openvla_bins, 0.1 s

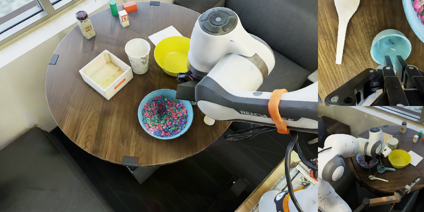R 122 -56 712, 4 30 95, -98 -16 9, 13. Camera 666, 0 -46 -89

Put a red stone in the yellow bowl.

116 132 119 134 132 132 39
